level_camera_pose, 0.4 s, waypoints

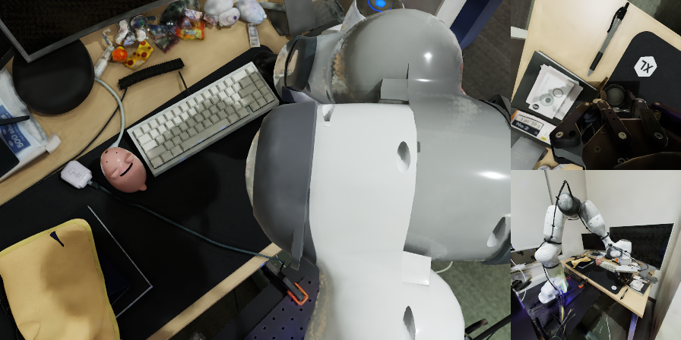R 179 874 462, 0 100 1, -41 1 -91, 37. Camera 936, 0 93 36, 100 0 0
R545719366500600501459501409037

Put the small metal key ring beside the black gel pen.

R575720368499600500446499416000
